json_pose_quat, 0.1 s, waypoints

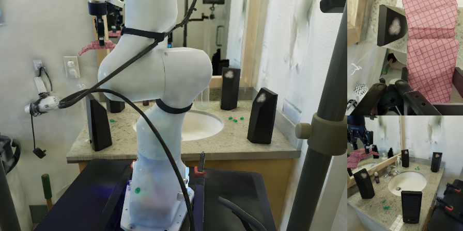R 550 368 359, 8 4 -100, -89 -44 -9, 60. Camera -564 -122 526, 90 14 -40, 15 -99 0
{"arm": {"position": [0.550, 0.368, 0.359], "rotation": [0.037, -0.850, 0.526, -0.021], "gripper": 0.060}}

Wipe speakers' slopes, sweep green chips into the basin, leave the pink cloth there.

{"arm": {"position": [0.551, 0.366, 0.359], "rotation": [0.038, -0.848, 0.529, -0.022], "gripper": 0.020}}
